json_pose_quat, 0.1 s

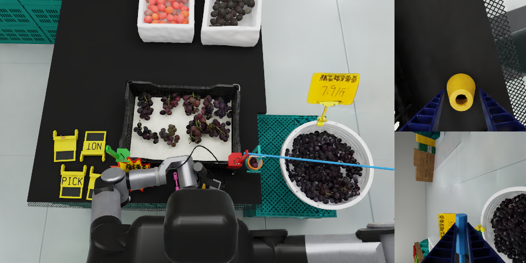R 258 -790 342, 76 -42 -49, -54 1 -84, 17. L 237 -43 34, -8 -26 -96, -96 29 0, 55. Camera 79 -8 1394, 29 -1 -96, 1 -100 2
{"right": {"position": [0.258, -0.790, 0.342], "rotation": [0.198, -0.530, 0.683, -0.463], "gripper": 0.017}, "left": {"position": [0.237, -0.043, 0.034], "rotation": [0.113, 0.589, -0.796, 0.080], "gripper": 0.055}}

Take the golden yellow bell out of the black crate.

{"right": {"gripper": 0.000}, "left": {"rotation": [0.112, 0.589, -0.796, 0.080], "gripper": 0.056}}
